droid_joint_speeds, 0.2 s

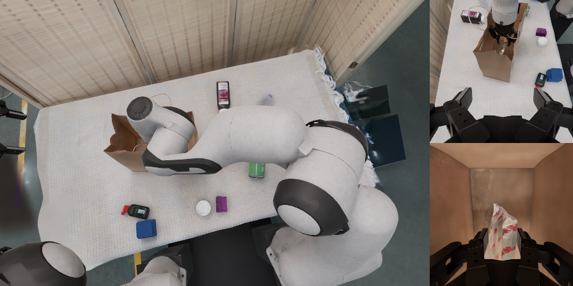R joints 3 25 39 -115 -22 133 114, 457 140 139, 0 0 -100, -97 24 0, 40. L joints 5 4 34 -95 -29 76 82, 462 444 441, 0 -57 -82, -100 0 0, 85. Camera 153 12 1008, 30 -7 -95, -21 -98 0

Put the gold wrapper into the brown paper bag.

[-0.17, -0.32, 0.22, 0.09, 0.28, -0.36, -0.18, 0.53, 0.00, 0.00, 0.00, 0.00, 0.00, 0.00, 0.00, 0.00]
